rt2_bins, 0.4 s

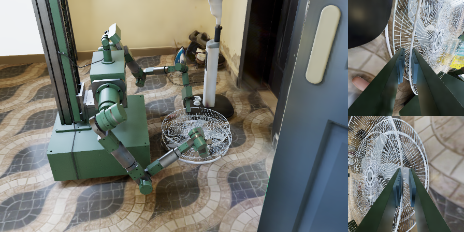R 498 -148 105, 38 49 -78, 8 -86 -51, 11. L 467 257 102, 0 -64 -77, 5 -77 63, 11. Camera 123 -1551 1311, 11 82 -56, 99 -14 0

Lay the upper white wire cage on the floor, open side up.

0 129 129 129 127 127 128 255 128 128 128 128 128 127 255
